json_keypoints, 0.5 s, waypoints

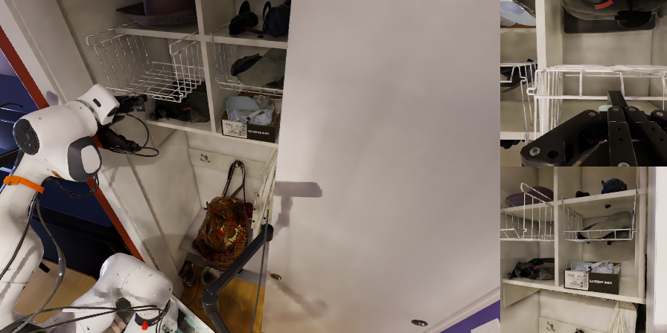R 324 185 236, 94 28 -21, -29 96 -1, 0. Camera -68 -495 575, 62 42 -66, 57 -82 0
{"arm": {"points": [211.2, 151.0, 261.0, 326.6, 174.9, 236.2, 320.7, 194.4, 236.1]}}

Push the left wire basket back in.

{"arm": {"points": [230.2, 156.5, 261.3, 345.4, 181.3, 236.4, 339.5, 200.5, 236.4]}}
